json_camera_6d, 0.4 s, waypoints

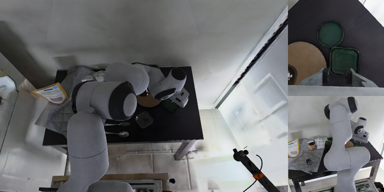R 145 13 1163, -4 40 91, 78 58 -22, 30. Camera 1105, 0 -46 -89
{"arm": {"position": [0.145, 0.013, 1.163], "rotation": [0.619, -0.708, 0.340, 0.785, 0.580, -0.220], "gripper": 0.030}}

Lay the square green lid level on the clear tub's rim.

{"arm": {"position": [0.153, 0.024, 1.178], "rotation": [0.667, -0.662, 0.341, 0.745, 0.591, -0.309], "gripper": 0.031}}
